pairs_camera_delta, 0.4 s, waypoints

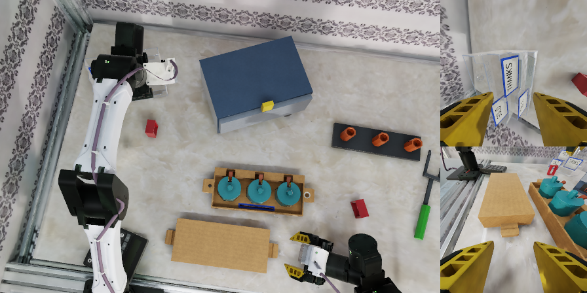R 179 266 867, -84 -12 54, 25 -95 19, 58. L -208 -180 913, -6 -14 99, 15 98 14, 57. Camera 946, 0 -24 -97

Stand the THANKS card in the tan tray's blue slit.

R: position x=-2 y=-2 z=-3 rotation rx=+2.2 ry=+0.0 rz=-0.6 grip=-1 | L: position x=+0 y=-2 z=+0 rotation rx=+0.3 ry=+0.3 rz=-0.1 grip=+1
